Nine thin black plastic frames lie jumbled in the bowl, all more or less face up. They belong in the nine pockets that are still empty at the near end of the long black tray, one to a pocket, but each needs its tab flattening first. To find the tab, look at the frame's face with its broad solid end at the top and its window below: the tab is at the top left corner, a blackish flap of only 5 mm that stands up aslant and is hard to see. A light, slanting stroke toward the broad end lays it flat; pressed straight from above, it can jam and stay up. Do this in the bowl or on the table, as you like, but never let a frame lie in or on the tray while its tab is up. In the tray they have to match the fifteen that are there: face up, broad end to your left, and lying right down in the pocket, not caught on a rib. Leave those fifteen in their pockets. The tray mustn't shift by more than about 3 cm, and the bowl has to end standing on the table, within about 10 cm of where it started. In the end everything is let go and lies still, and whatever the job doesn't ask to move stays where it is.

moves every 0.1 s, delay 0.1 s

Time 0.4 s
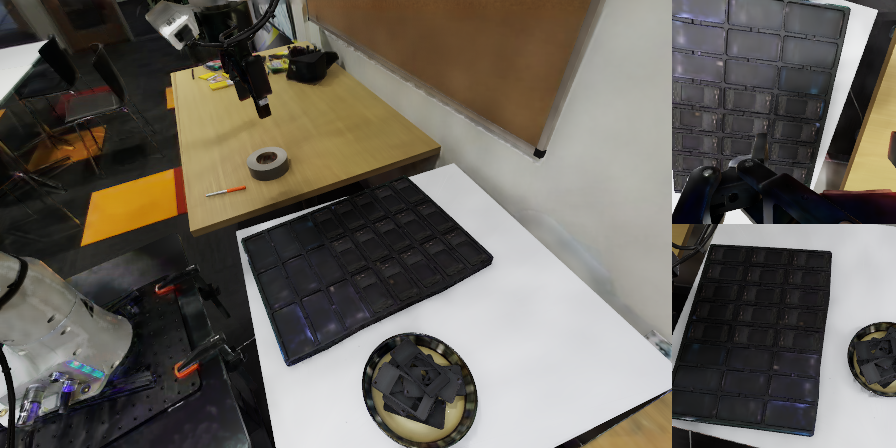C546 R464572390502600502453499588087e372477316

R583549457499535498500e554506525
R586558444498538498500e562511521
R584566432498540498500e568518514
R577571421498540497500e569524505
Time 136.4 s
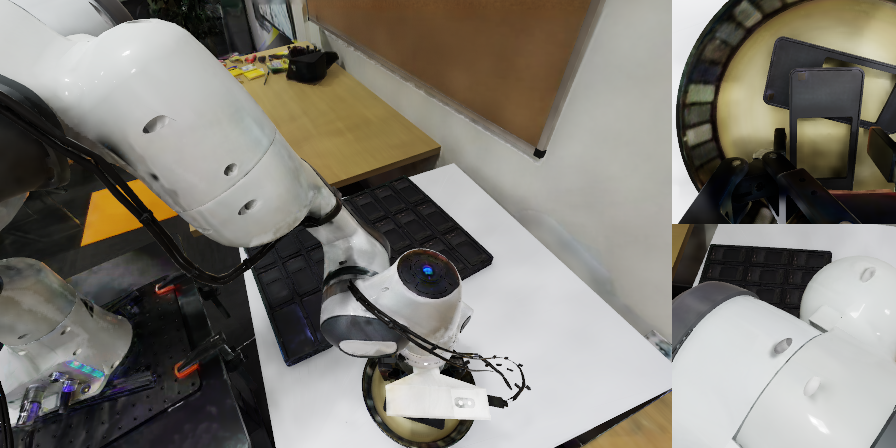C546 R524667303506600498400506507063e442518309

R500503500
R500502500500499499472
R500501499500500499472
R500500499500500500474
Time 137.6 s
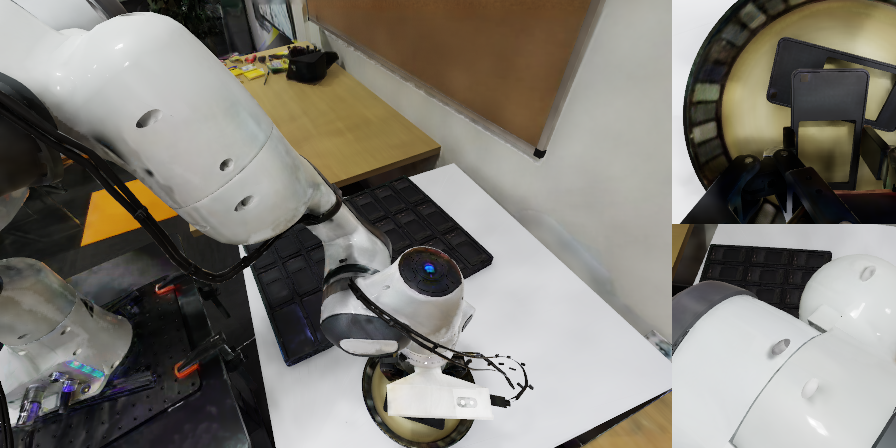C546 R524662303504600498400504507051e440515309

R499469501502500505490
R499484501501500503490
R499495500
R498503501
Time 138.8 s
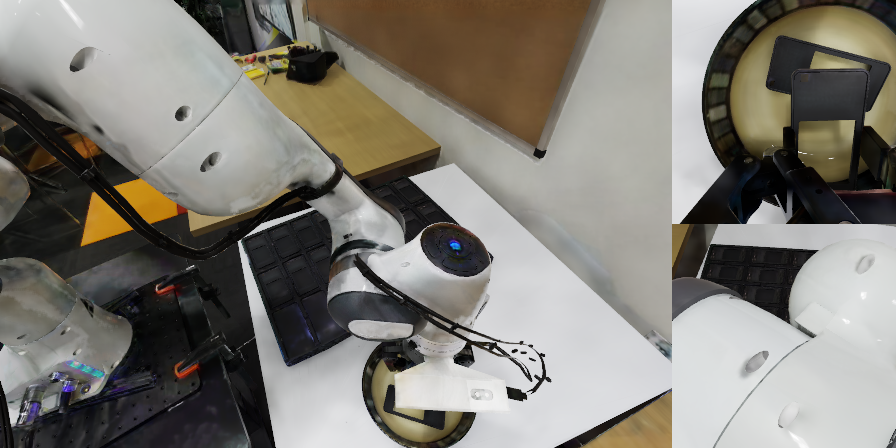C546 R523654302499600500401500512051e436509309

R478500496500518500490
R480499497500518499490
R481500497500518499490
R480500496500518499490
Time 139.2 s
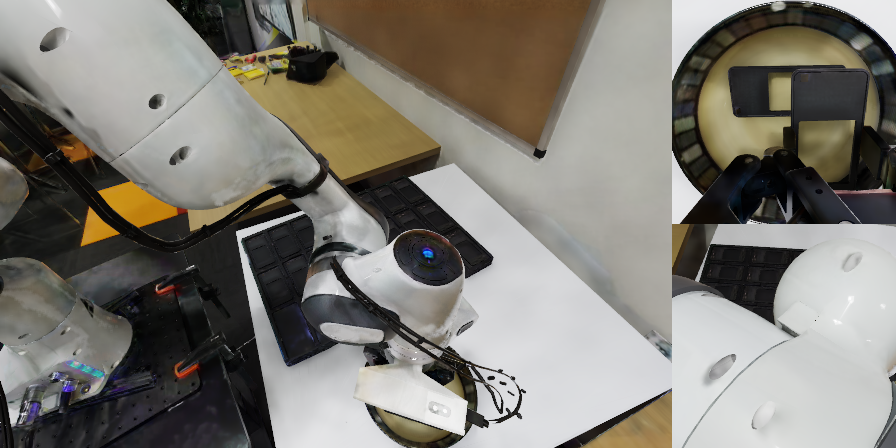C546 R514654301500600500408500539051e433506310

R479500496500518500490
R480500496500518500490
R480500496500518500490
R480500496500518499490
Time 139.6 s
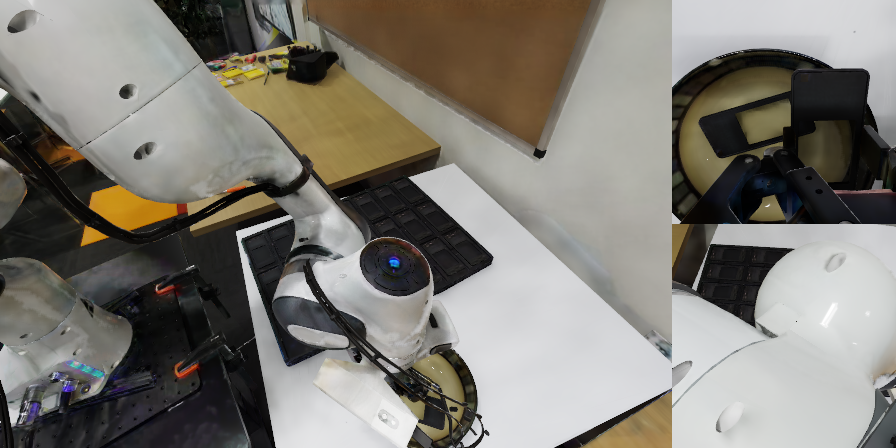C546 R506654299499600500420499560051e431502312

R480500496500518499490
R480500496500518499490
R480500496500518500490
R480500496499518500490
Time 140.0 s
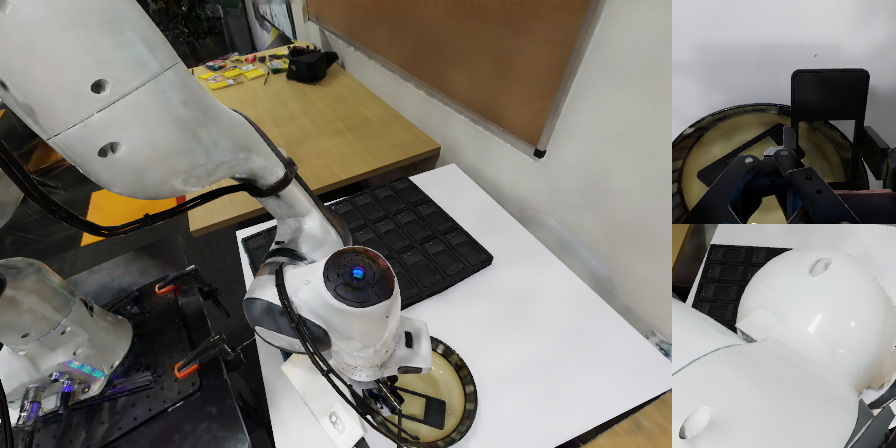C546 R498654297500600501439499579051e428499313

R480500496499517500490
R481501496500517499490
R480502496500518499490
R480502495500518499490
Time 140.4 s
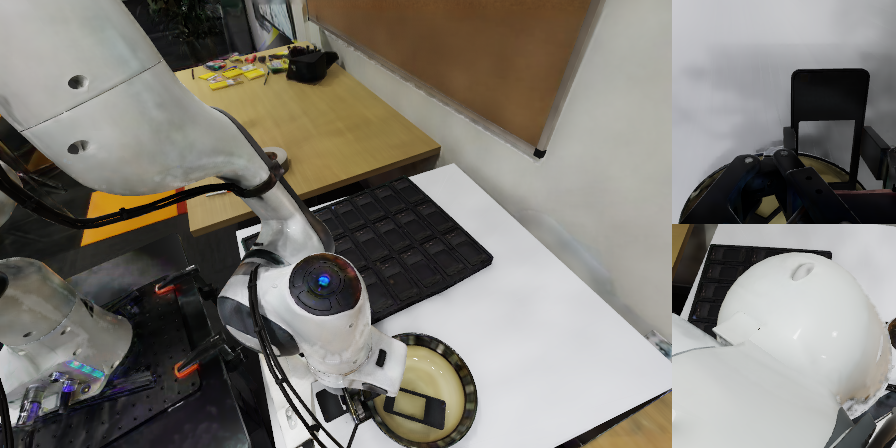C546 R489654295499600500463499593051e425497314

R480503497500518500490
R481504496500518500490
R483507496499518500490
R484510497499518499490
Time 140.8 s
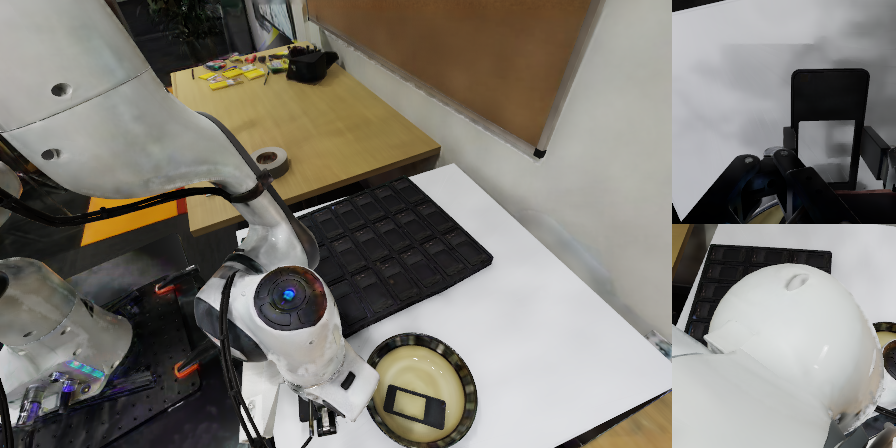C546 R481656293499600501490499599051e424496314

R489516498499518499490
R493520498500518499490
R498523499500518500490
R500522500500518500490
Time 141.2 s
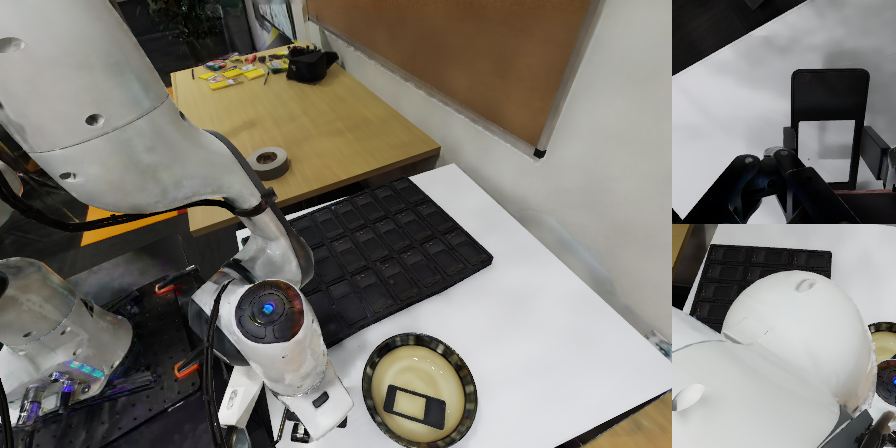C546 R476663292499600500521500598051e428500314

R502522500500518500490
R502522500500518499490
R502517499500510499490
R502513500
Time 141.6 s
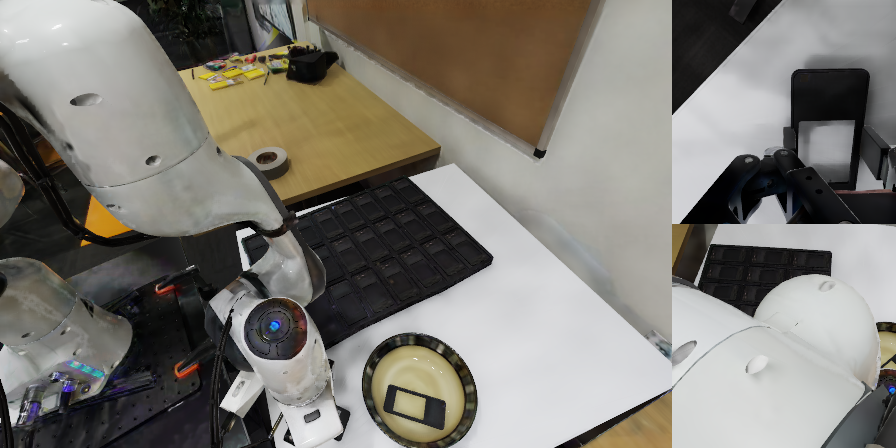C546 R476671292499600500541500591051e433505313

R502507501
R502505500
R502503500500500500514
R501502500500500500512
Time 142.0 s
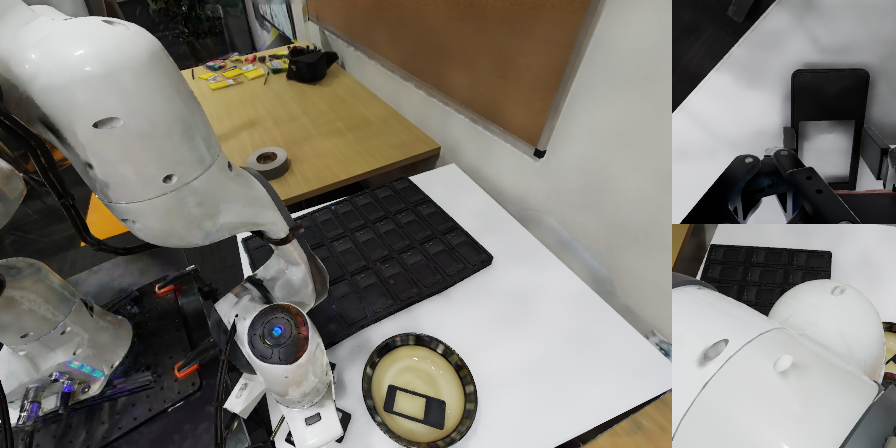C546 R476673293500600500542500591051e435508312

R501502500500500500512
R500502500500500500505
R501497500
R501491500
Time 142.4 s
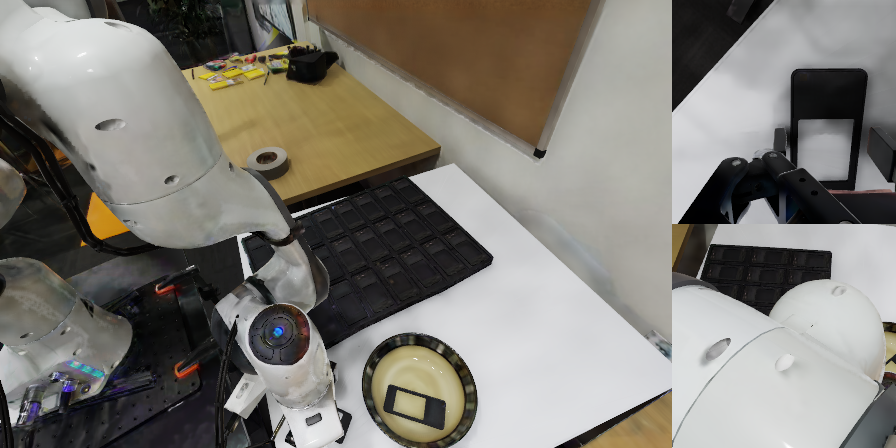C546 R476673293500600500542500591063e435508313

R495490508
R489493517
R490499514
R492501509
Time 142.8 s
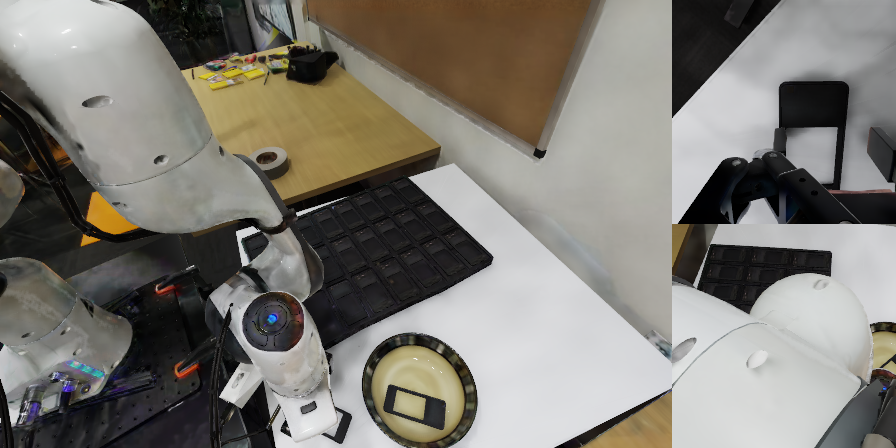C546 R474671297500600500542500591063e433505314

R491501507
R490501508
R493500507
R495501504
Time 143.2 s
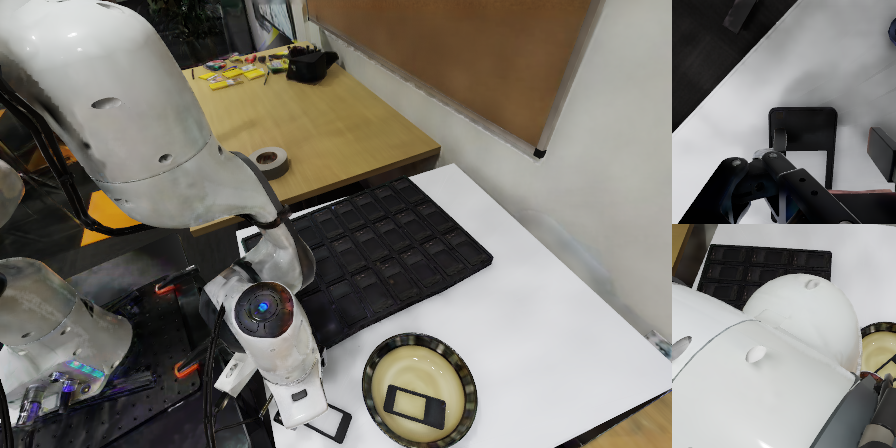C546 R470671300499600500542500591063e433505315

R495503502
R497503501
R497504501
R497504502
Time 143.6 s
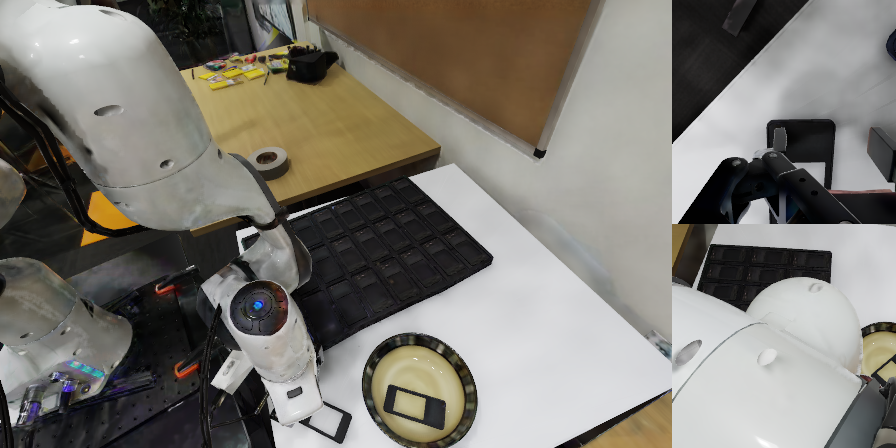C546 R469672301499600500542500591063e434506314

R497504502
R497504500
R498503500
R499503500
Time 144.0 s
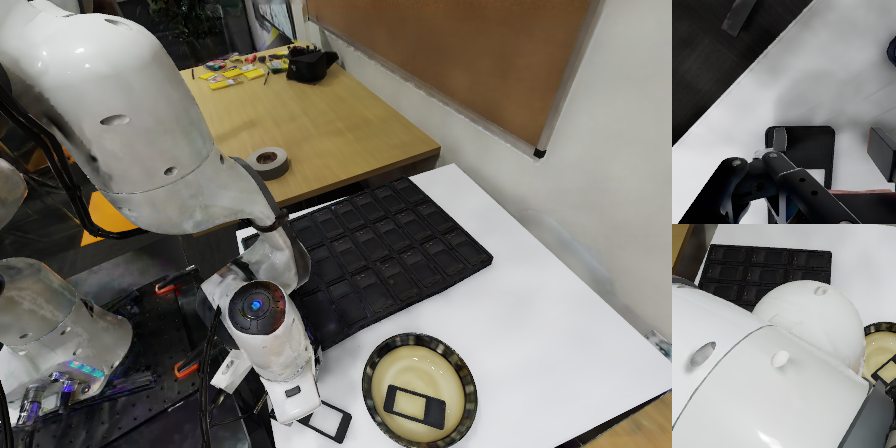C546 R468673301500600500542500591063e434506313

R499502500
R499502500
R499502500
R499502500
R499502500
R499502500
R499498500
R499493500
R504493494
R510493488
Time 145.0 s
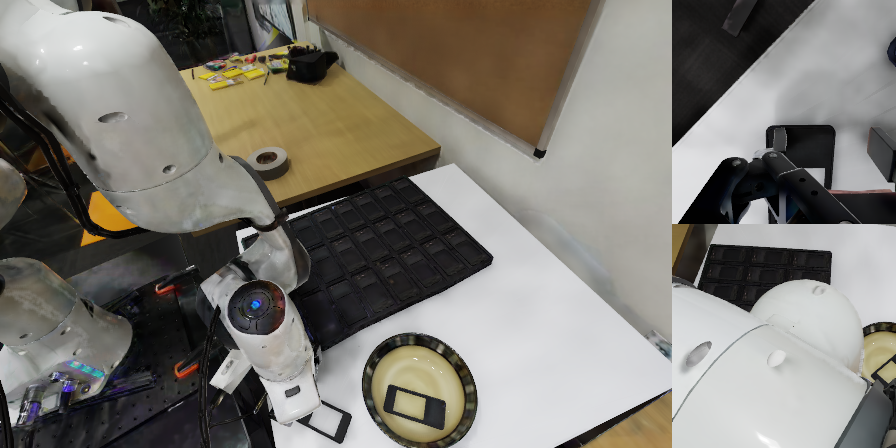C546 R469672301500600500542500591063e434506313

R514497484
R514498484
R513501487
R511503488
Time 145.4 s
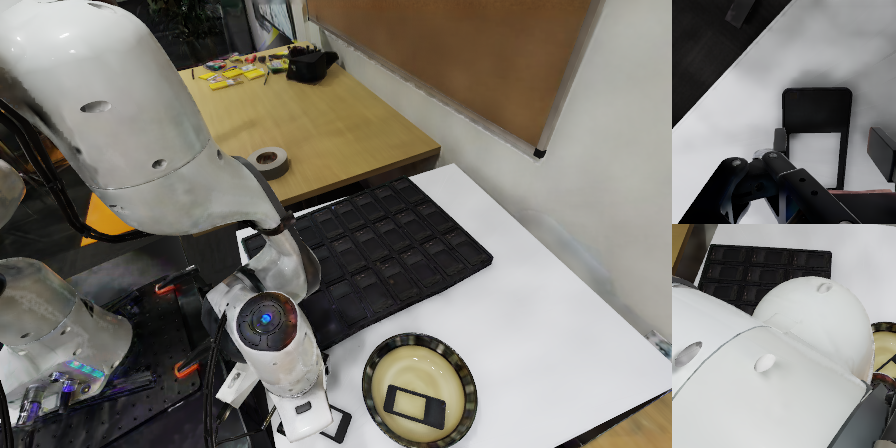C546 R474671294500600500542500591063e434506313

R506506493
R502506498
R500505501
R502503500
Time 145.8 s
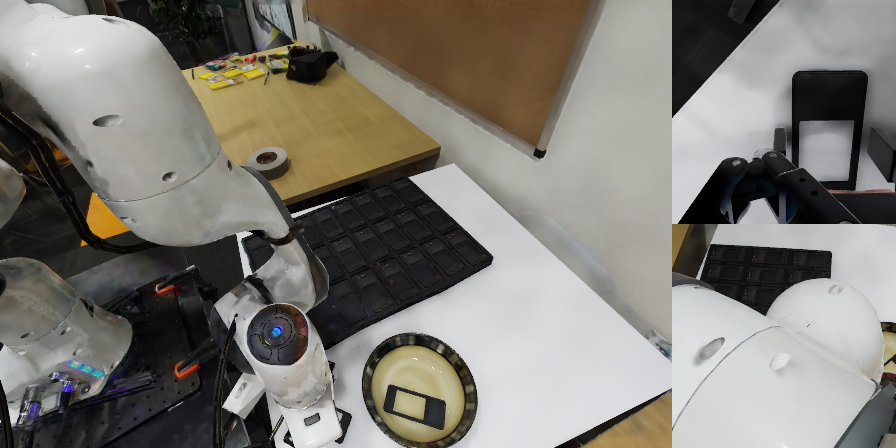C546 R475673293499600500542500591063e435508313

R501502499500500499472
R501501500500500499472
R501500500500500500474
R500499500500500500483
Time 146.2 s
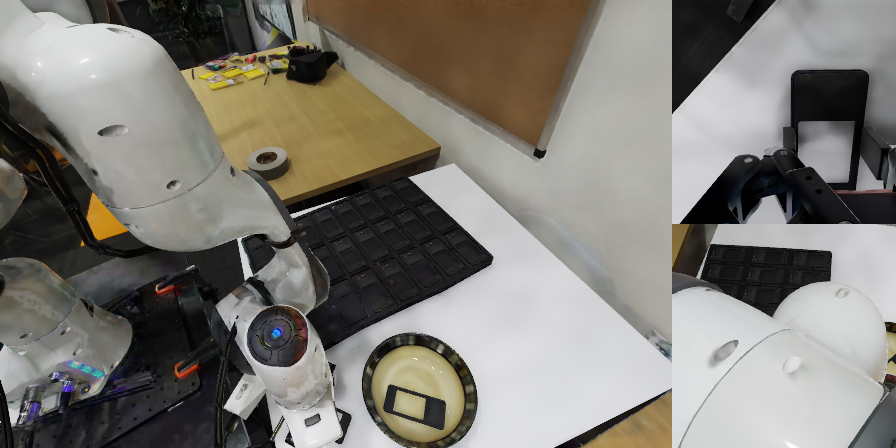C546 R476674292500600500542500591051e436509312

R500499500500500500484
R500500500500500500484
R500489500
R500478500
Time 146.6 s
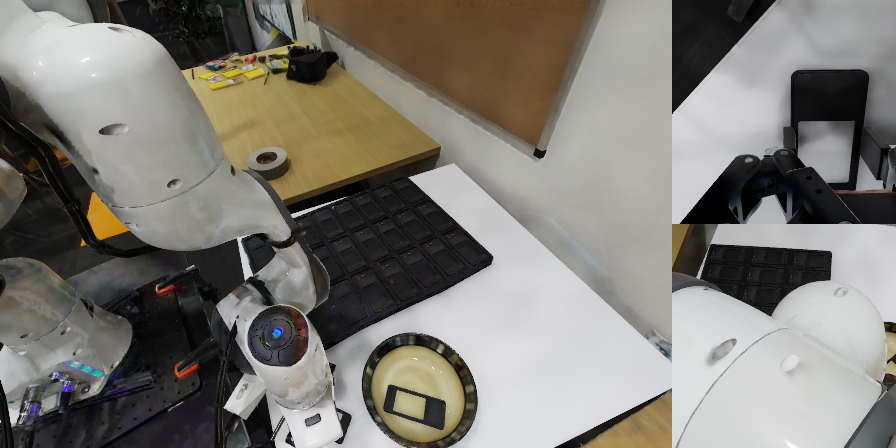C546 R476674292500600500542500591051e435507313

R499462501500508500490
R498456502500516500490
R498473502500511501490
R498493501
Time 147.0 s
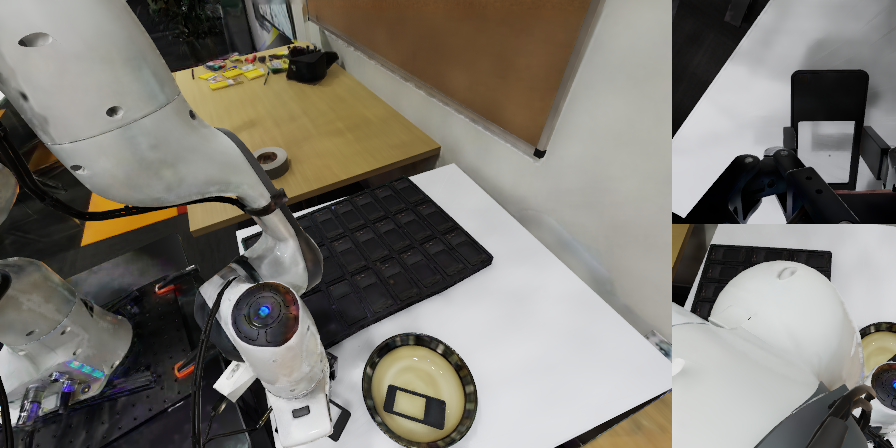C546 R476658293501600501555499584051e427499318

R498505496
R501502497
R502498501
hold
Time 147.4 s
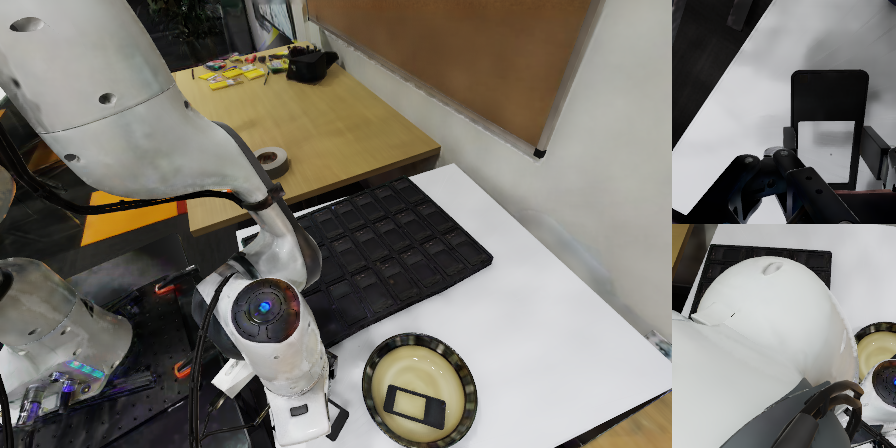C546 R476660292500600500555500584051e426498319

hold
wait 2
R500500501e499499499
R500500504e499499500
R501500508500502500490e499499501
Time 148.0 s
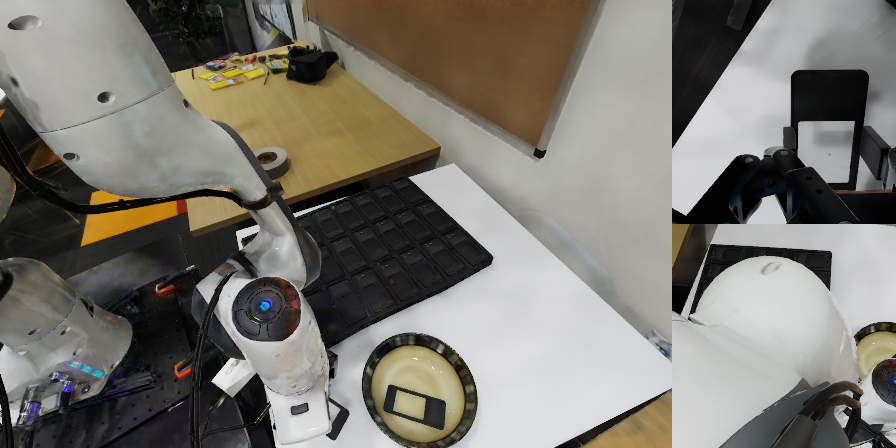C546 R476660293499600500555500584051e426498319

R503500512500504500490e499499503
R504500515499505500490e499500503
R503501518499506500490e499500504
R503501521499507500490e499500504
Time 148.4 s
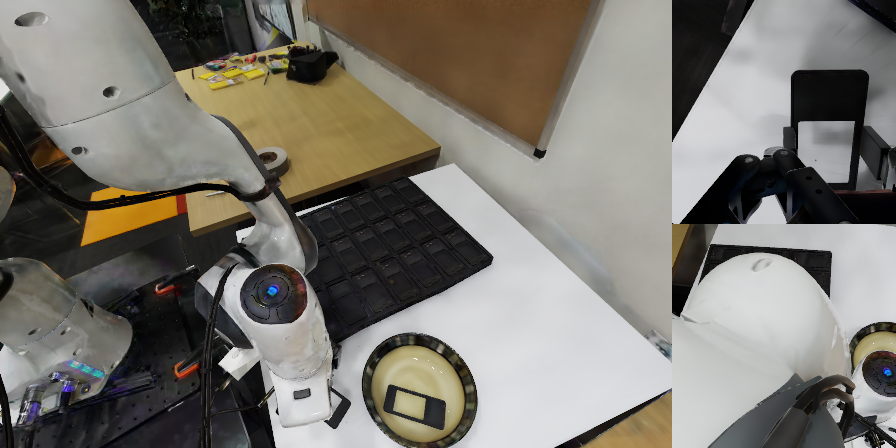C546 R477660298499600500560500580051e426497320

R503501523500508500490e499500505
R504500525500508500490e499499505
R503500527499508501490e498499505
R502500529499509500490e498499505
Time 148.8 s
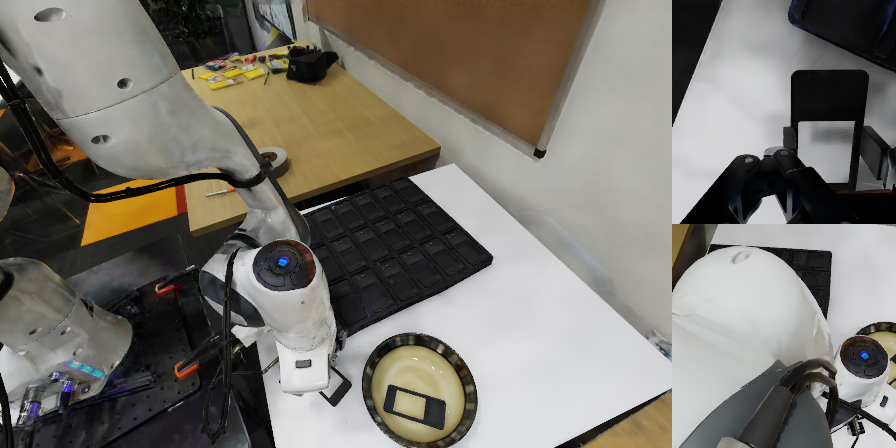C546 R478660309498600500570501571051e425497322

R501500530499509500490e498499506
R500500529500509499490e498499506
R500500530499509500490e498499505
R499500530500509499490e498499505
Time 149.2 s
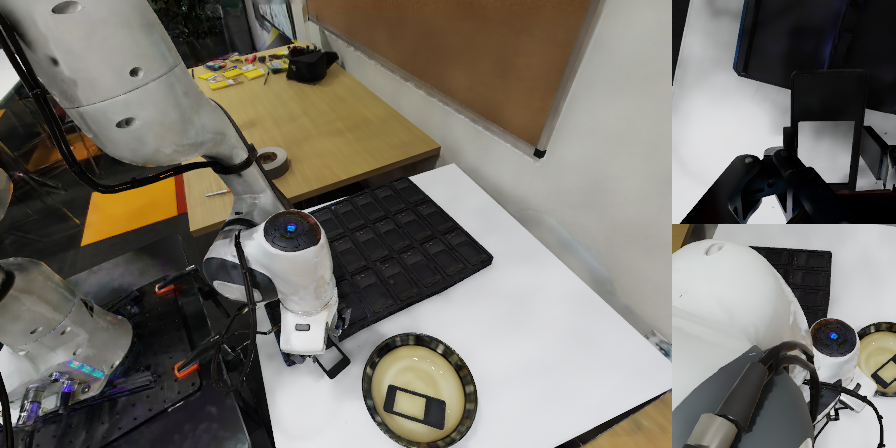C546 R478660322498600500579502561051e424497325

R498499529500509499490e498499505
R497499527500508499490e498499505
R497499526500508499490e498499504
R497499524500507499490e499500504
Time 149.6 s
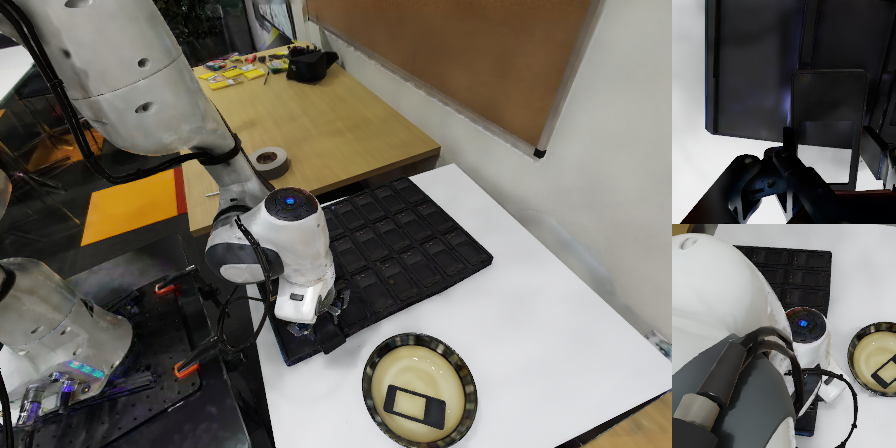C546 R477659334499600500586501550051e424496326

R497499521500506499490e499500503
R497499518500505500490e499500503
R497500515500504500490e499500502
R498500511500503500490e500500502
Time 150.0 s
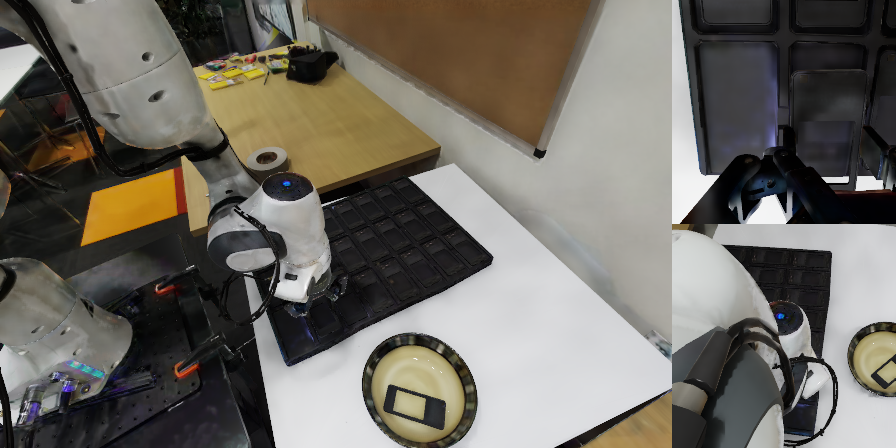C546 R476659341499600500590501544051e423496328

R499500507e500500501
R500500502e500500501
hold
hold
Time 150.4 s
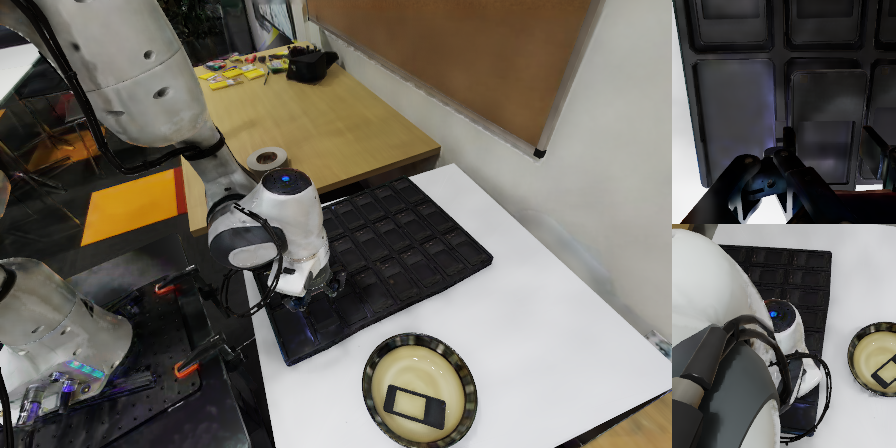C546 R475659343499600500590501543051e423496328

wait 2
R501507500
R500514500
R501516500
R502513500
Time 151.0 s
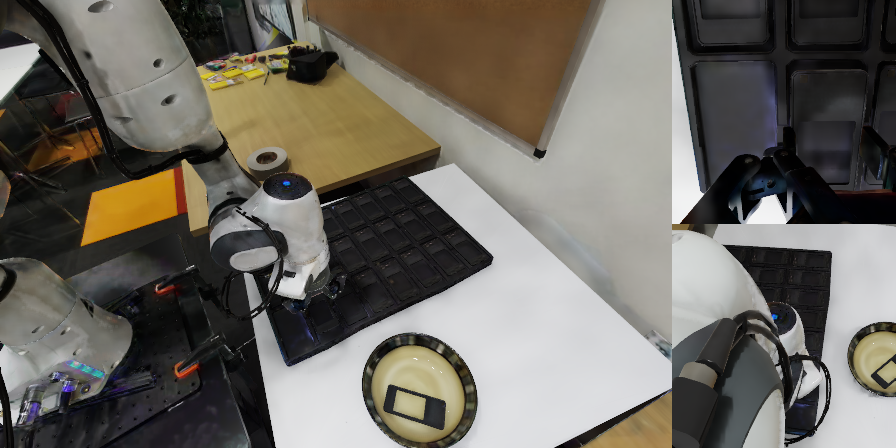C546 R475663343499600500590501543051e425498329

R502506500
R501504500
R501503500500500499514
R501502500500501499512
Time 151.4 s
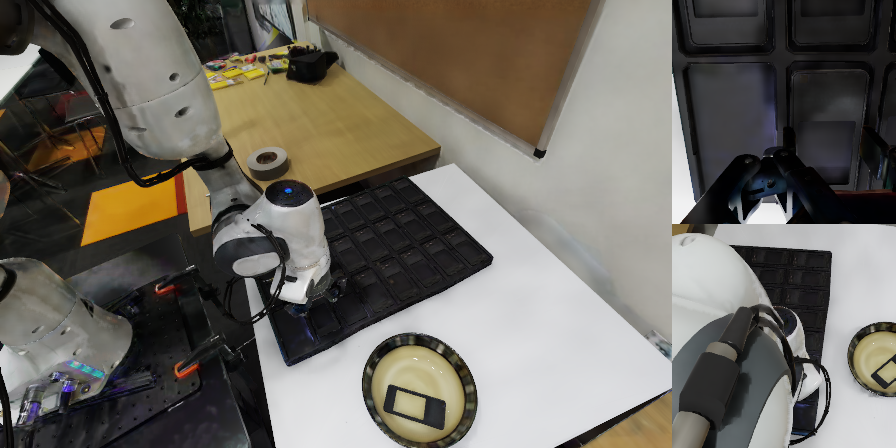C546 R475665342499600500590501543051e427500329

R501502500500501500512
R500502501500500500505
R500491501
R500479500
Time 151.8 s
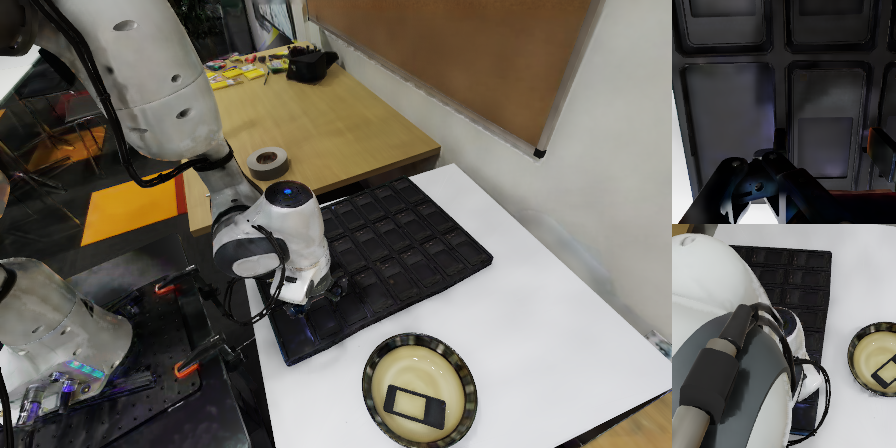C546 R476664343500600500591500542063e425498329

R499467499499493501500
R498464499498487501500
R499480499498492501500
R498495499
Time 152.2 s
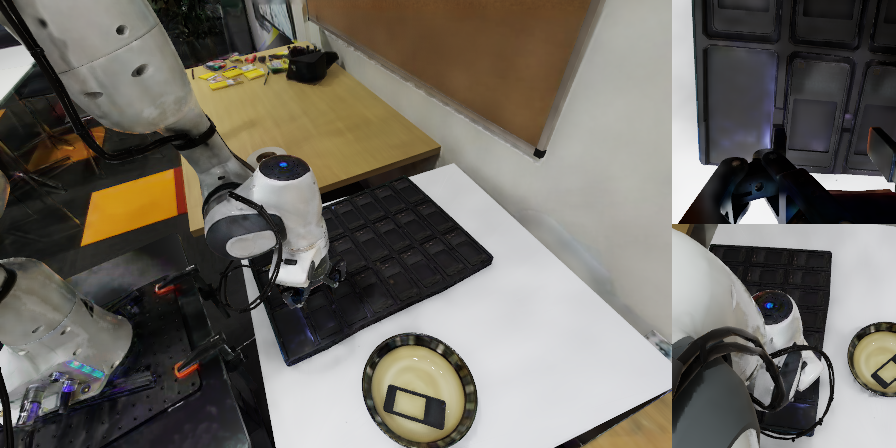C546 R476652343500600498585501553063e418492327

R499504499
R501502500
hold
hold
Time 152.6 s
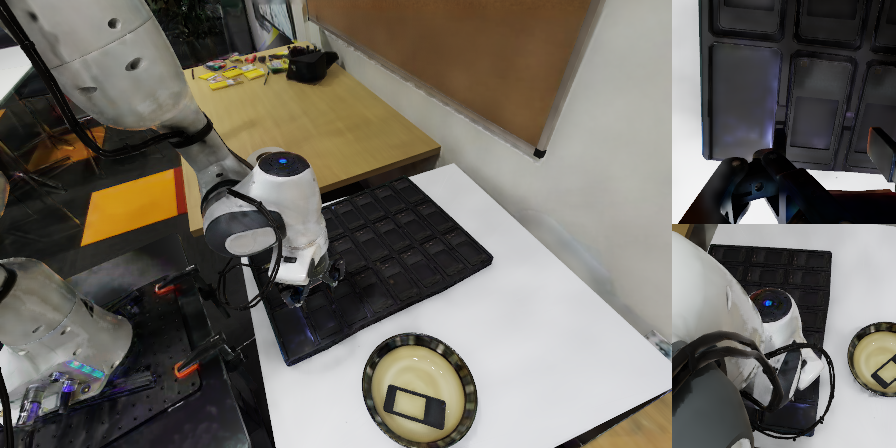C546 R476653342499600498585502552063e418492327

hold
R503500499500499500500e501501499
R511500495500496500500e505503497
R523501489499492500500e510506495
R534502481498488501500e515510492
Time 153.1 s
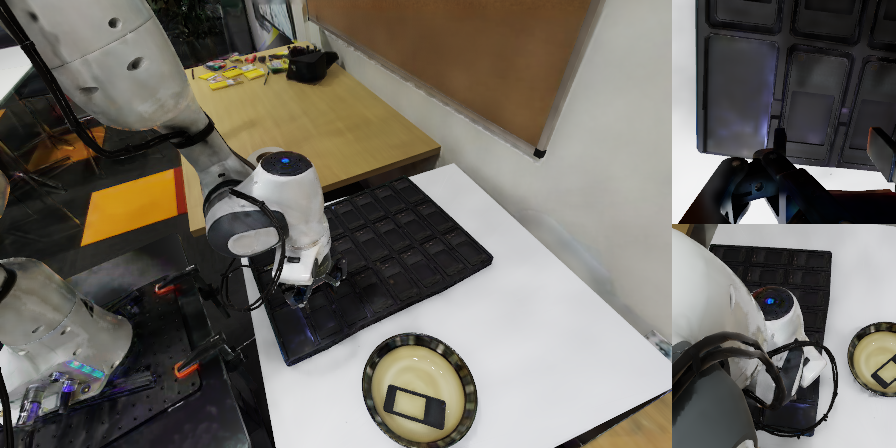C546 R480652341500600497582502557063e419493326

R541502476498485502500e518513490
R546502470498484502500e519515488
R548501465498483502500e520516486
R547501460497481502500e520518484
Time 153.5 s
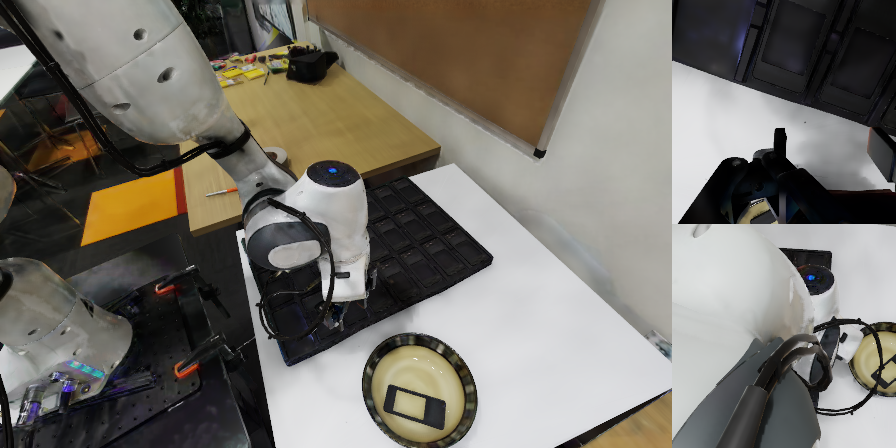C546 R498653328499600493566505575063e426498321

R546500456496481503500e519518482
R542500453496483503500e518518481
R537500455497484503500e516518482
R531499458498486503500e513516483
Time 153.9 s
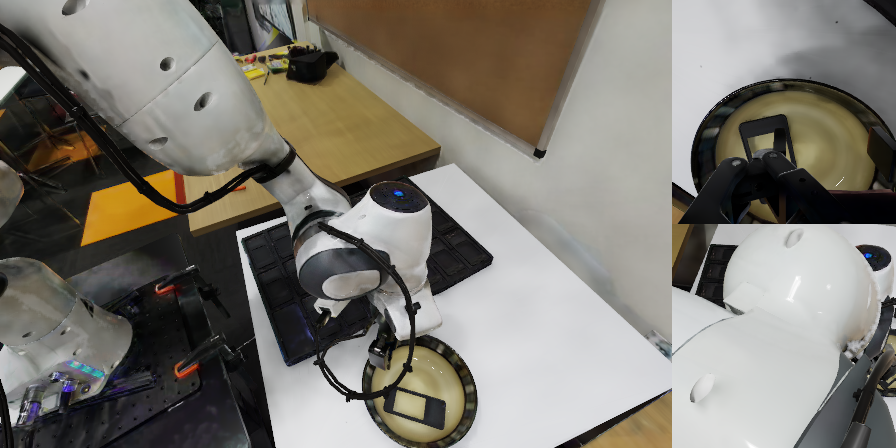C546 R513653311498599488546511588063e432504315

R524498464498488503500e510513485
R517499473499491503500e507511489
R509500485499495502500e504507493
R504500496e502503497
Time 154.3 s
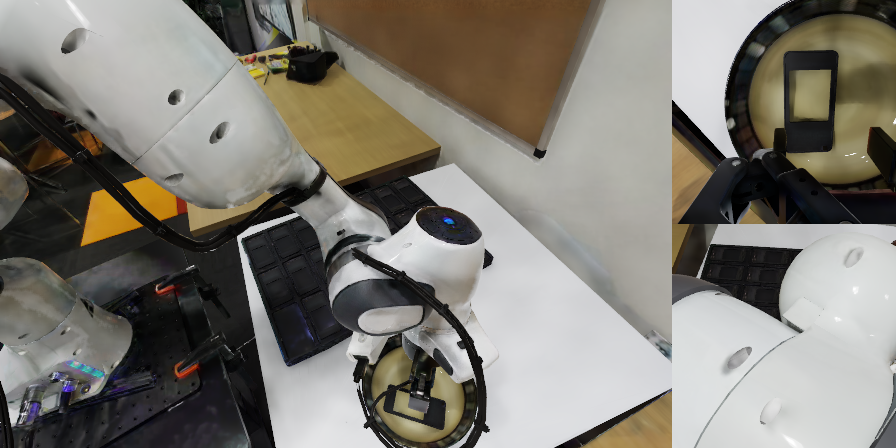C546 R522652297497599485532516594063e436509310

hold
hold
hold
hold
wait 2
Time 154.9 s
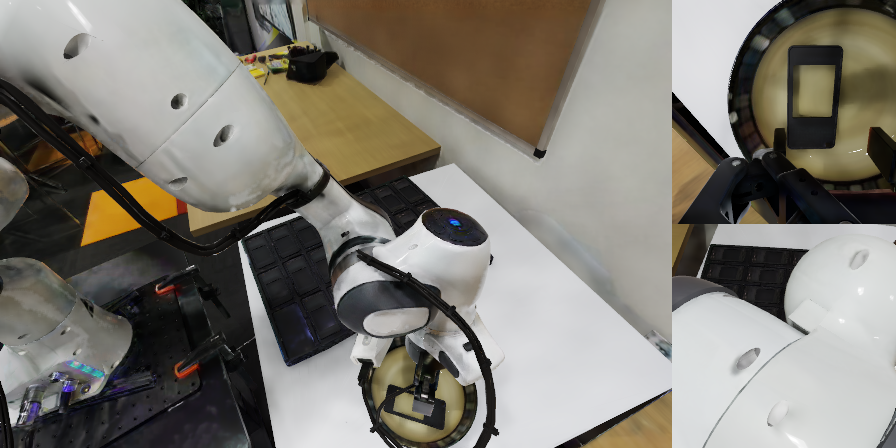C546 R523652296497599484531516594063e437510309

R500510498
R500519497501501501500
R500526495
R502524496
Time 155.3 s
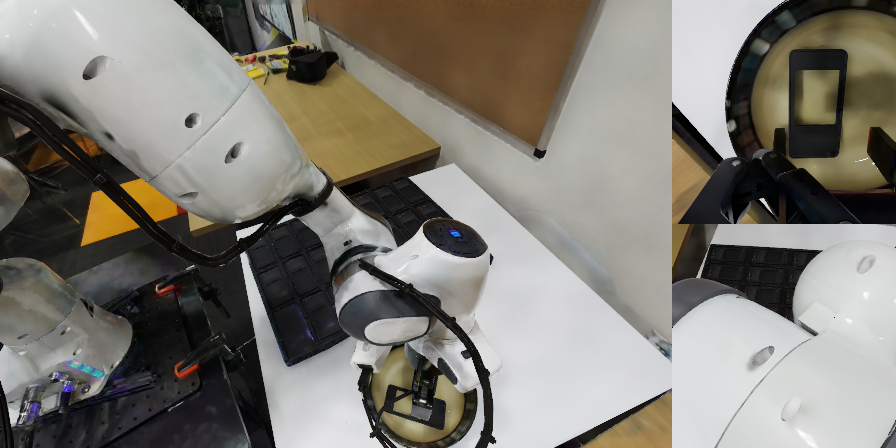C546 R522658295495599485531516594063e439513309

R501522497500500501500
R501522496
R501518496
R501512497
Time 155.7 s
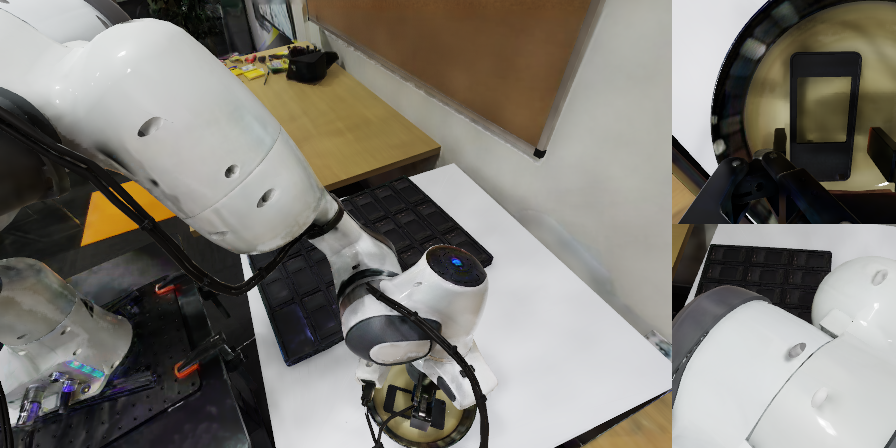C546 R522667294494599485531516594063e442519308

R500506499
R501504499
R501503499500500500472
R501501499500500500472
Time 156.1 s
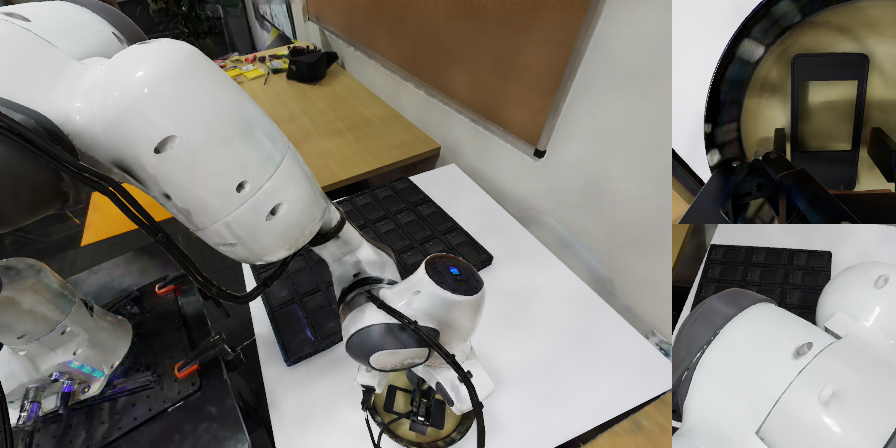C546 R522669294494599485531516594061e443521308

R500500499500500500474
R500501500500500500483
R500501500500500500484
R500501500500500500484
R500496500
R501492501
R501480502504500498490
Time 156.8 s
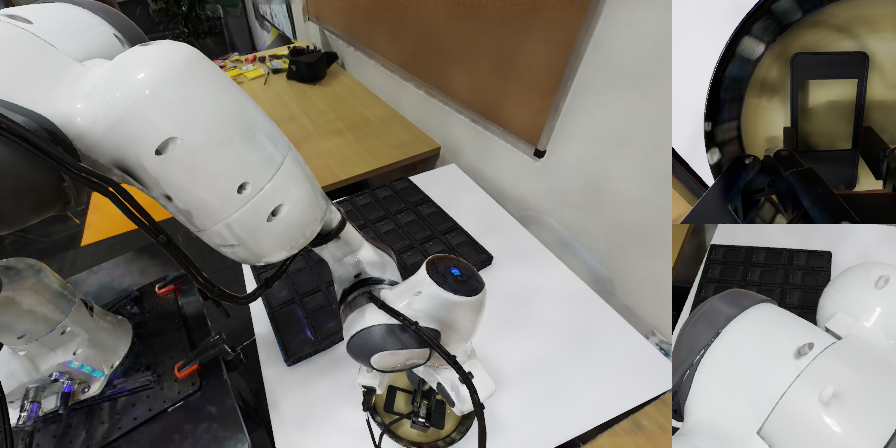C546 R523668293494599485531516594051e442520306

R499472502509500497490
R497466500511500496490
R498467500511500496490
R499482504507500497490
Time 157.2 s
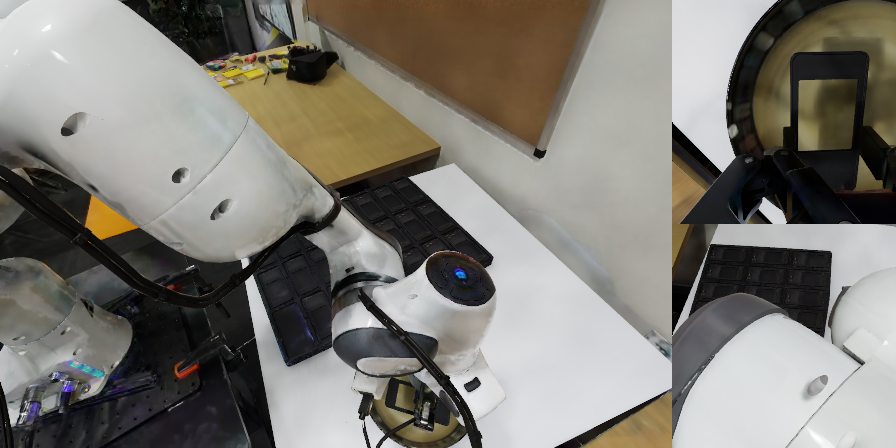C546 R523656293499600498532502595051e438513301

R499495504
R499503502
R501501502
hold
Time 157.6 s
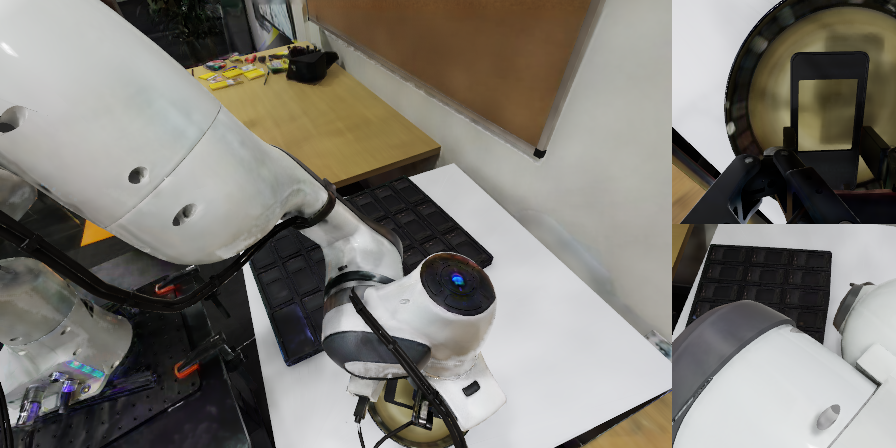C546 R523654294500600500532500595051e436511299

hold
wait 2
R489500500500492500490
R479500501500485500490
R474500501500482500490
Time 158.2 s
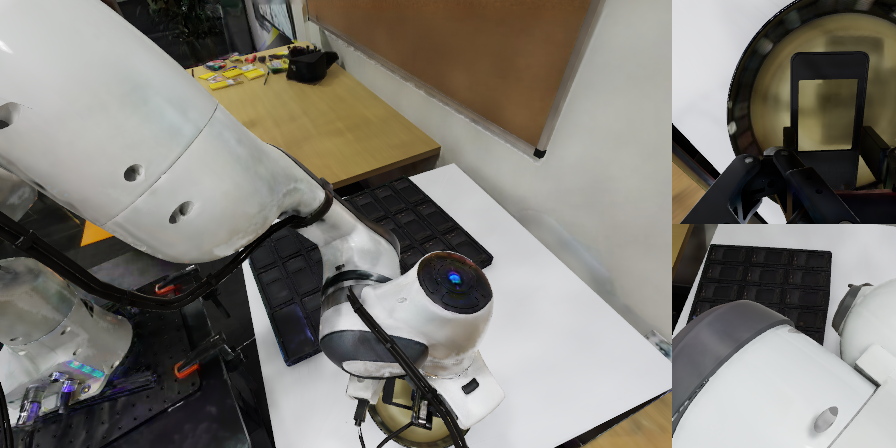C546 R519655294499600500521500598051e434509299

R476499500500482500490
R478500501500482500490
R477500501500482500490
R476501501500482500490
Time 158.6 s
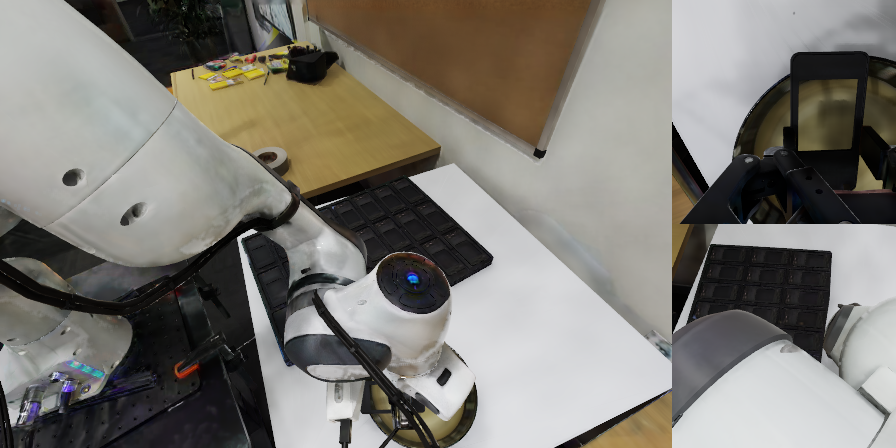C546 R510654294499600500498500600051e430505297

R476500501501483500490
R477500501501483499490
R477501501501482499490
R476501502500482500490
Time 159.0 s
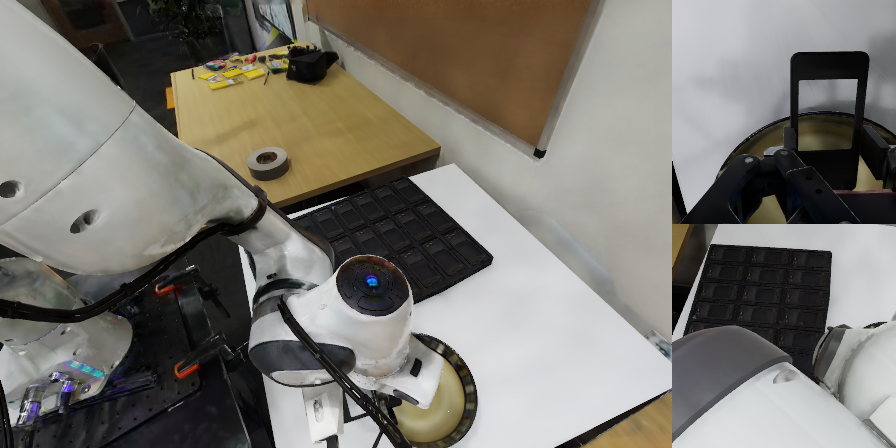C546 R499655295499600500468500595051e426501295

R476501502500482500490
R477500501500482500490
R477501501501482500490
R477502500501482500490
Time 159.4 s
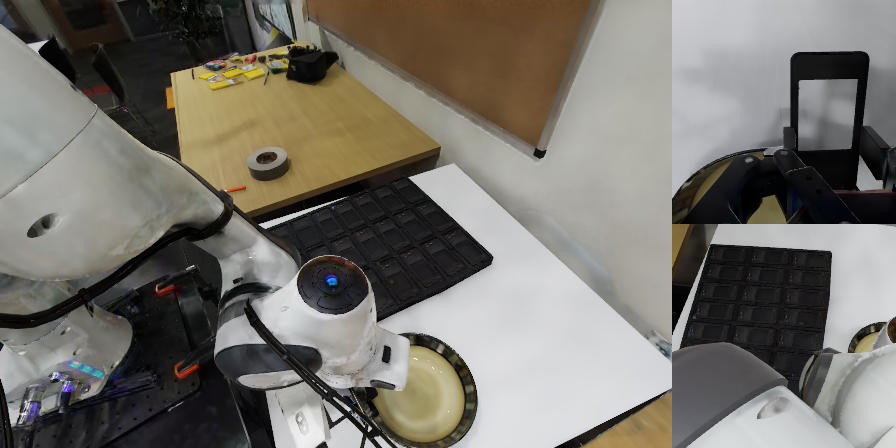C546 R489655295498600500444499583051e422498293

R478502501501483499490
R477502501501483499490
R477503502500482500490
R478504501500482500490
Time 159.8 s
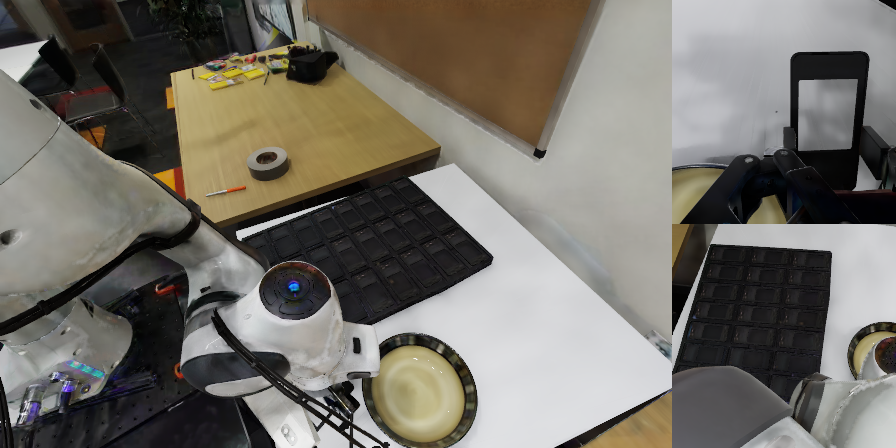C546 R480657296498600500427499568051e420497291

R479506501500482500490
R480510500501482500490
R482514499501482500490
R489520501501483499490
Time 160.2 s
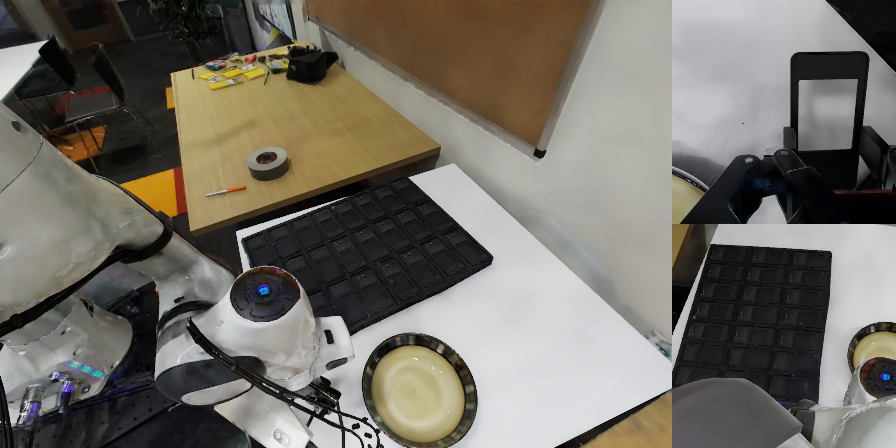C546 R470660296497600500410497543051e420498290

R495524500501483499490
R500524500500482500490
R503523499500482500490
R503517499500490500490
